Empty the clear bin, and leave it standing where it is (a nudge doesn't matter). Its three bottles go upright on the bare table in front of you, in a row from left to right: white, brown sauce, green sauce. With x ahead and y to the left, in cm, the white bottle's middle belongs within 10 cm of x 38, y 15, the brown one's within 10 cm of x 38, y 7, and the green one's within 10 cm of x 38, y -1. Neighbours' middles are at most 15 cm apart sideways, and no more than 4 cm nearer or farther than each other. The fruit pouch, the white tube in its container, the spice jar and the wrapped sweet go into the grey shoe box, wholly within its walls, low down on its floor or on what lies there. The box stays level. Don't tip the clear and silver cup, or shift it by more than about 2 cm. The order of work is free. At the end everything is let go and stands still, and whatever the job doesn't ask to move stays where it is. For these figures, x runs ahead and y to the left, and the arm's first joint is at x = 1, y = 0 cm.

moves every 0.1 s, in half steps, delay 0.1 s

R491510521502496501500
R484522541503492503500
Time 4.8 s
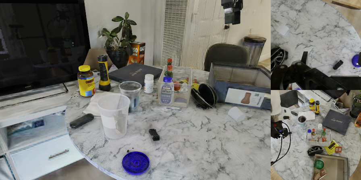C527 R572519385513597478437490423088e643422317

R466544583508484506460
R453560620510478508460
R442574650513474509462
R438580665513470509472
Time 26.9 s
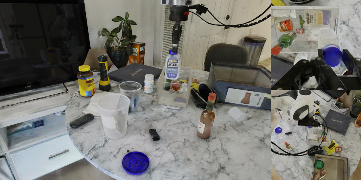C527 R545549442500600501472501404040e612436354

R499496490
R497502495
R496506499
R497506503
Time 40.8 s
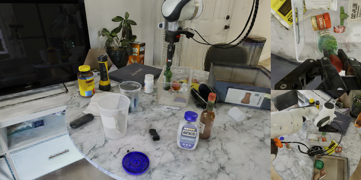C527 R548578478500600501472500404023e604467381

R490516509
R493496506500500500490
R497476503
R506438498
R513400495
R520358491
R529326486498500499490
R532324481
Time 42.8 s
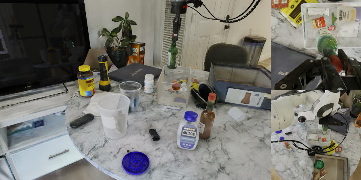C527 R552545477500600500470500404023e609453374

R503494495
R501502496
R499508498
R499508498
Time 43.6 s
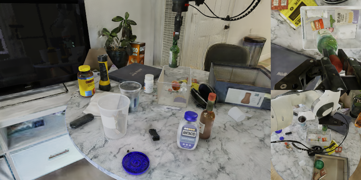C527 R553543476500600499471499404023e610452373

R505500480
R516502457
R534504410
R550504369
R564502334
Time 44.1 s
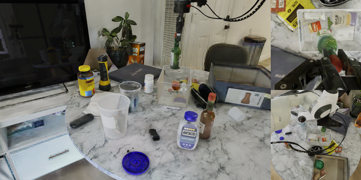C527 R555545471500600499472499404023e612447369

R573500313
R579498306
R581500305
R580500308504504501490
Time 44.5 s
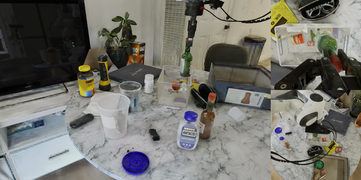C527 R564546448500600497473498404023e619434354

R579500314506504500490
R575510321506504500490
R573522328509504502490
R564554349509504502490
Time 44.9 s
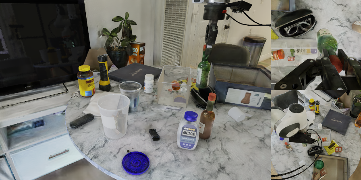C527 R575548421501600496473497404023e630425336

R556582366509504502490
R541610403509504502490
R526628433506504500490
R510616468504504501490
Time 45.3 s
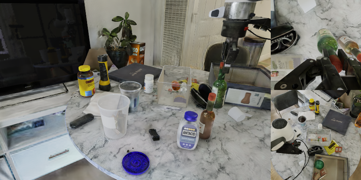C527 R584561400500600498473498404023e635422326

R498600492
R490576509
R484556517
R486538516
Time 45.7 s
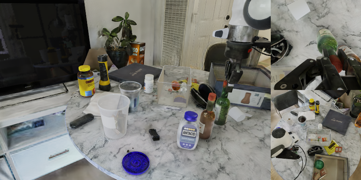C527 R587576396500600498473498404023e631424333

R485526514
R485514514504504501533
R484506517504504501533
R485506514504504501533
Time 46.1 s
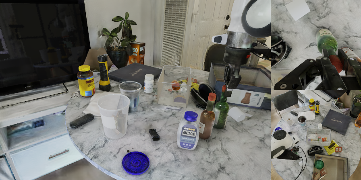C527 R587579396500600499473499404028e628425336

R487506512502504501523
R488506511502504499514
R488508509
R490508509
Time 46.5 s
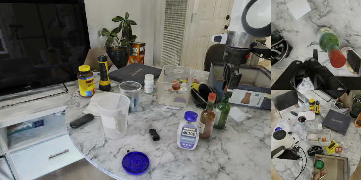C527 R586579396500600499472499404056e628425337

R492508508
R493506506
R497504505
hold
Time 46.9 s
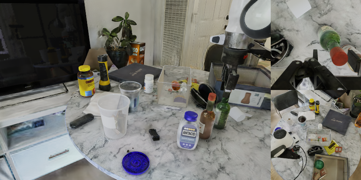C527 R585580397500600500471500404056e627425338

hold
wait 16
R503500497
R503500497
hold
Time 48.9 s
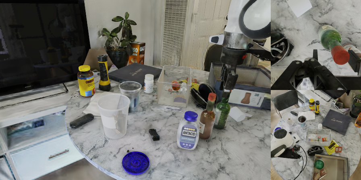C527 R585580397500600500471500404056e627426338

hold
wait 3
R500474500
R500450500
R496408518500506500500
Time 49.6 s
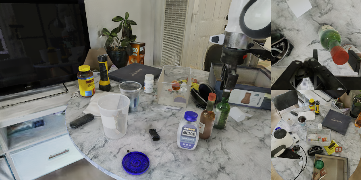C527 R585579397500600500471500404056e628425337

R490374534500514500500
R476402583500536500500
R462444624500554500500
R454498655499566498500
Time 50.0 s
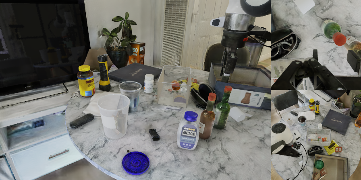C527 R583565403499600502462501407056e633423330

R448542673495572495500
R443570684492576494500
R438582690492576494500
R435584695493576496500
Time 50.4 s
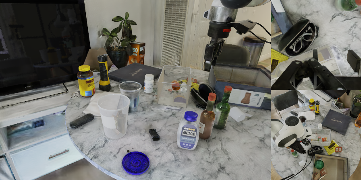C527 R577563425499600504432502427056e626427342

R433580693493576496500
R430576692493578498500
R425574689493578498500
R424570675494572500500
